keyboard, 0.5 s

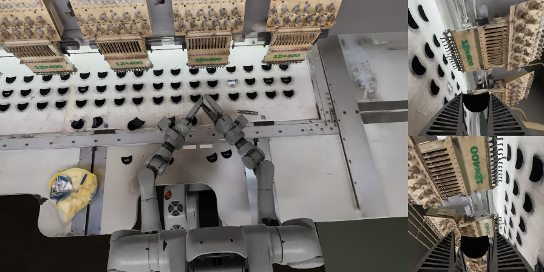R 7 1064 570, -62 -5 78, -18 98 -8, 69. L -21 1061 557, 52 6 85, 17 -98 -4, 46. Camera 1214, 0 94 35, 100 0 0

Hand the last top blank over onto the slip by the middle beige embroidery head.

R> a6 r1 w7 L> x3
